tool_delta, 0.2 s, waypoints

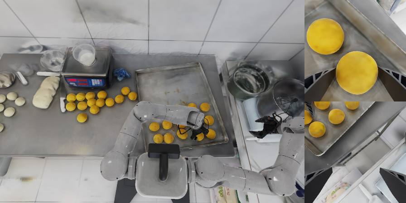R 671 980 263, -33 90 29, 65 0 76, 88. L 343 1111 238, 34 91 -23, -54 -1 -84, 83. Camera 1135, 1 91 41, 100 -1 0

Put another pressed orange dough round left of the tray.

R500500500500500500501 L501501501500500500485
